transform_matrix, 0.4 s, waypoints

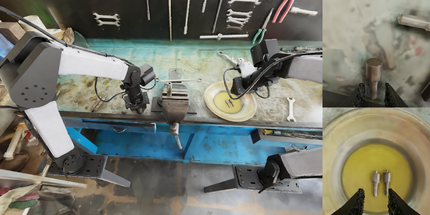R 332 -287 103, 41 9 -91, 21 -98 0, 27. L 260 145 17, 0 -1 -100, 32 -95 1, 23. Camera -87 2 563, 56 6 -83, 7 -100 -3
right matrix: 0.887 0.215 0.409 0.332 0.194 -0.977 0.092 -0.287 0.420 -0.002 -0.908 0.103; gripper: 0.027
left matrix: 0.946 0.323 -0.002 0.260 0.323 -0.946 -0.008 0.145 -0.004 0.007 -1.000 0.017; gripper: 0.023

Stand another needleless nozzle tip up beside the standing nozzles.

right matrix: 0.895 0.220 0.389 0.333 0.202 -0.976 0.086 -0.290 0.399 0.002 -0.917 0.148; gripper: 0.028
left matrix: 0.946 0.324 -0.010 0.261 0.324 -0.946 0.002 0.145 -0.009 -0.005 -1.000 0.013
